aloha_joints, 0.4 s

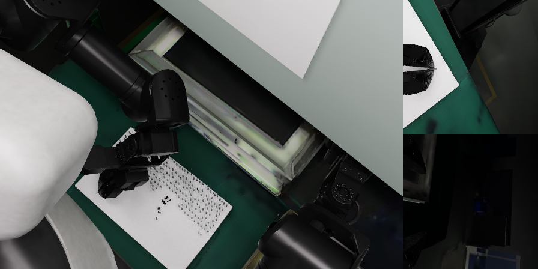R joints -2 -10 -1 -120 -8 41 8, 596 -226 277, 96 15 -25, 17 -99 3, 92. L joints -65 19 -116 -80 -14 -51 -75, 136 119 24, -52 31 -80, 51 86 0, 2. Camera 135 -197 975, 26 23 -94, 67 -74 0
[-1.132, 0.339, -2.032, -1.397, -0.240, -0.897, -1.301, 0.02, -0.037, -0.166, -0.012, -2.101, -0.133, 0.712, 0.134, 1.00]

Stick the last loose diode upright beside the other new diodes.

[-1.189, 0.440, -2.002, -1.604, -0.295, -0.817, -1.308, 0.00, -0.037, -0.166, -0.012, -2.101, -0.133, 0.712, 0.134, 1.00]
